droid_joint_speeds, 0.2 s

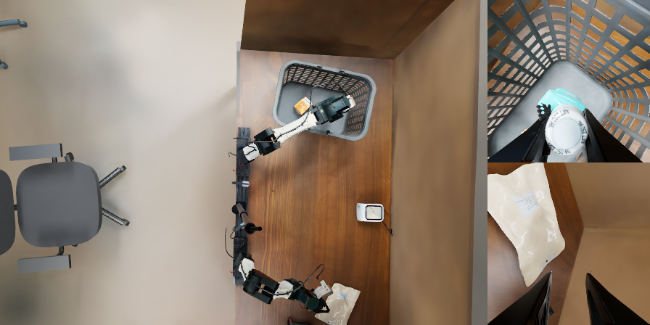R joints -24 97 41 30 9 -79, 411 -463 133, 76 -50 -42, 27 -34 90, 36. L joints 29 105 101 -52 0 1, 414 483 235, 49 27 -83, 47 -88 -1, 35. Camera -56 186 2009, 3 2 -100, 100 3 3

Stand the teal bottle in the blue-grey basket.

[0.00, 0.00, 0.00, 0.00, 0.00, 0.00, 0.66, 0.01, -0.01, -0.27, 0.23, 0.00, 0.00, 0.71]
